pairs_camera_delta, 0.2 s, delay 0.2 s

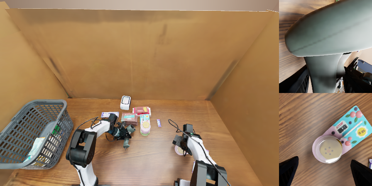R 307 388 807, 10 58 81, 82 41 -39, 87. L -91 339 844, 68 57 46, 73 -51 -45, 50. Camera 913, 1 -71 -71

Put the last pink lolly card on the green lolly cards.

R: position x=+4 y=+10 z=+5 rotation rx=+0.0 ry=+0.7 rz=+0.6 grip=+1 | L: position x=+0 y=+0 z=+0 rotation rx=+0.0 ry=+0.1 rz=+0.0 grip=-7
